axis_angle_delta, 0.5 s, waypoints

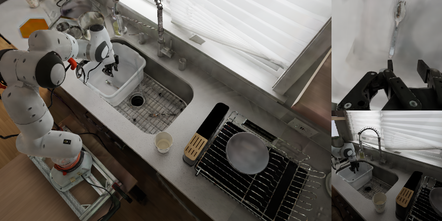R 496 248 -28, -1 -4 -100, 96 29 -2, 43. Camera 119 -528 1042, 33 30 -89, 67 -74 0

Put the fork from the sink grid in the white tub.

position: 0.3 -9.2 5.0; rotation: 0.55 0.33 0.77 15.7; gripper: 4.6
